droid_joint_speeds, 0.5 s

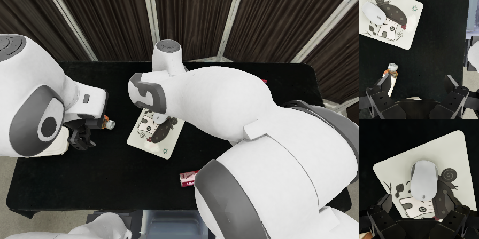R joints 33 27 -2 -114 17 138 13, 502 83 85, -12 14 -98, -64 -77 -3, 85. L joints 0 -41 0 -155 -1 112 45, 319 243 298, -3 -1 -100, -100 1 3, 85. Camera 152 -13 838, 36 1 -93, 5 -100 0

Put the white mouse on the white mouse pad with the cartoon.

[0.00, -0.02, 0.00, 0.02, -0.01, -0.03, 0.01, 0.00, 0.00, 0.00, 0.00, 0.00, 0.00, 0.00, 0.00, 0.00]
